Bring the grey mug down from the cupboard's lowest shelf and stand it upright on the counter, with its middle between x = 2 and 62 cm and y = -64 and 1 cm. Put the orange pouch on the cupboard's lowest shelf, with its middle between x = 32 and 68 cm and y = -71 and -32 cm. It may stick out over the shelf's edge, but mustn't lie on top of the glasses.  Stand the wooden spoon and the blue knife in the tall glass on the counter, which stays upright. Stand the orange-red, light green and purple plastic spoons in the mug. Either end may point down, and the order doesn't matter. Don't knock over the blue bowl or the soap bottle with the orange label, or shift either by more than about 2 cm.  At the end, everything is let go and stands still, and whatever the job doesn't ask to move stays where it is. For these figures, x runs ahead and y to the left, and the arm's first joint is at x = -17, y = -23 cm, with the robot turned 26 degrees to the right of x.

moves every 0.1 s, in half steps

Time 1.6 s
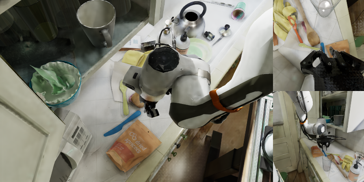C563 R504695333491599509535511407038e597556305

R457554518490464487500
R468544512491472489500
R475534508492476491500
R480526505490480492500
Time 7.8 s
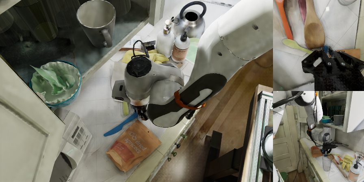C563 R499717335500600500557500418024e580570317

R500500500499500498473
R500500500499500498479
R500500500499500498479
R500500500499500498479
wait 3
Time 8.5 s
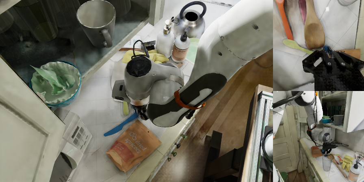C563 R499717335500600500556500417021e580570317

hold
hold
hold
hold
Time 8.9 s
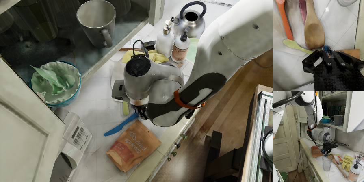C563 R499717335501600500556500417021e580570316

hold
R503466498
R509432499503500498490
R529392502510500489490
R549364504516500484490
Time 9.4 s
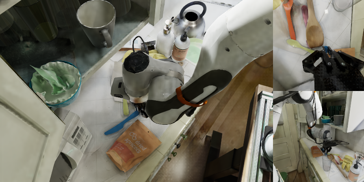C563 R501710336505600501557498418021e584566314

R575354505522502475490
R594358505528504469490
R608368506532506465490
R613376510533506462490
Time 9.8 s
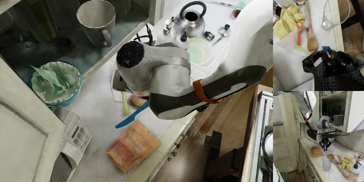C563 R513689337522597513556498417021e595558306

R612382517534508459490
R608384525532508460490
R597384531531510458490
R589382536529510459490
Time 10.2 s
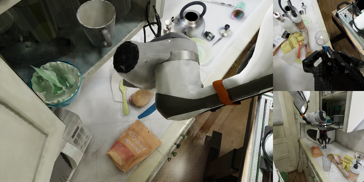C563 R531670341545585526553497415021e602554301

R579384539529510459490
R575386540529508459490
R569390538529508459490
R565394536528508458490
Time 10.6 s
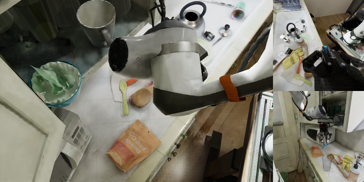C563 R545652347565568534549497413021e604553299

R556406532528508458490
R550418529528508458490
R535446524527508456490
R521468520527508456490
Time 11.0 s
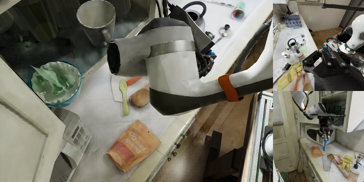C563 R555638351580547538544497410021e602554300

R505494513526508454490
R494512510528508453490
R485518506522506466490
R480520505514502480490
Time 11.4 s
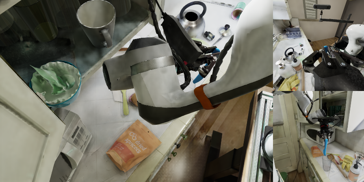C563 R558637352589525538540497409021e592558303

R477514504509500492490
R481504504506500499490
R483500503505500501490
R485500502505500501490
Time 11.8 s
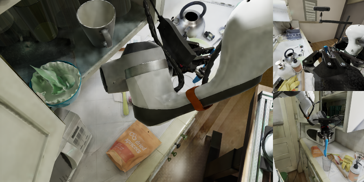C563 R557638353590522538540498408021e589560304

R488504500
R491506501
R496506500
R499504503
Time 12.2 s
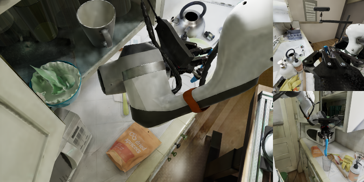C563 R555638353590521539540500408021e588561304

hold
hold
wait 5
R495530496
R490558494501500502490
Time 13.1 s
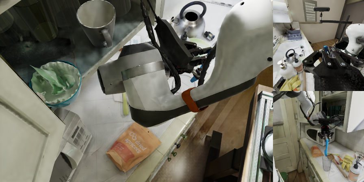C563 R555639353590521539540500408021e587562304

R489568493
R483590491
R481602488
R481592488500500504490
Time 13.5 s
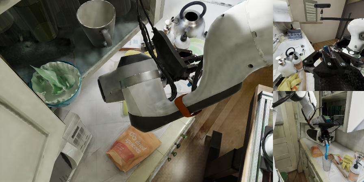C563 R554649353589519540541501409021e582565306

R479594484500502504490
R478590483500504507490
R478586483500504507490
R484566484499504505490
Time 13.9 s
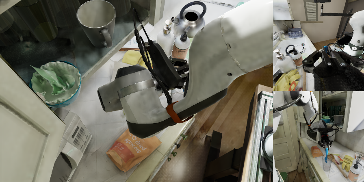C563 R552660352589519541542503409021e576570307

R486560485499504505490
R487554487497506506490
R487552487497506506490
R490548487497506506490
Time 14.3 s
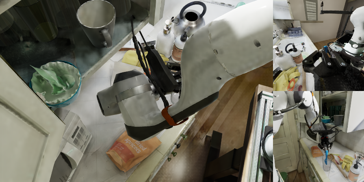C563 R550665352589519541542503409021e573573308

R492544486497506506490
R492542486497504506490
R493540488497504506490
R493538488497504506490
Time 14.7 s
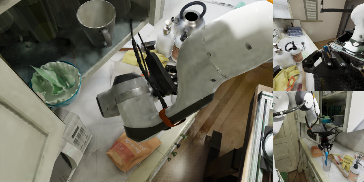C563 R549669351589519541541503409021e571575309

R495538487499504505490
R495532487499506505490
R496526489499506505490
R497522488496504505490
